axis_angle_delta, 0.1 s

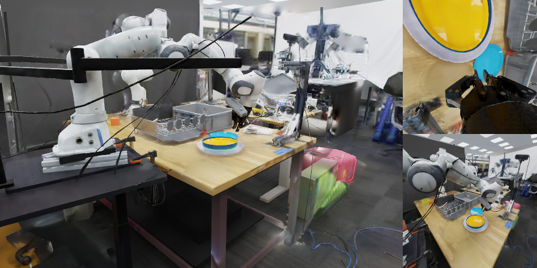R 756 -10 81, -3 43 -90, -5 90 43, 24. Camera -220 -1120 476, 53 80 -28, 83 -56 0

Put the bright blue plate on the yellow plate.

position: 0.1 0.1 -1.4; rotation: 0.72 -0.67 0.17 0.3; gripper: 2.4
